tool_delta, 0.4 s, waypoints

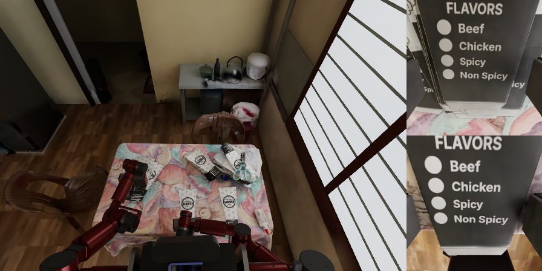R -63 1250 334, 0 100 2, 100 0 7, 73. L -398 1204 568, -3 100 -3, 100 3 4, 73. Camera 1258, 2 76 64, 100 -2 0

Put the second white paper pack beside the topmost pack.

R500500500500500500486 L500500500500500500499
